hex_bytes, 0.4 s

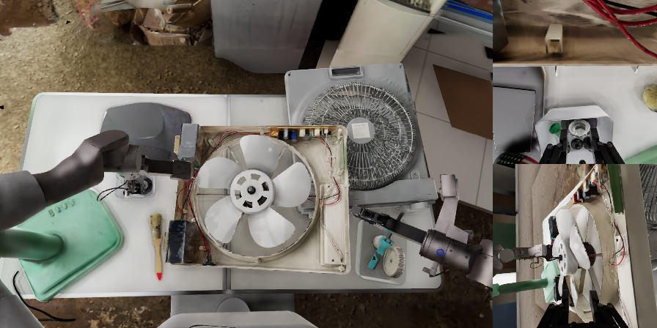R 276 745 123, -77 45 46, 47 88 -7, 26. L -260 950 236, -7 100 0, 0 0 -100, 28. Camera 979, 4 95 30, 100 -4 0

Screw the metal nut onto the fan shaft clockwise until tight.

800800800800800800A307F67FE85A8008008009B2
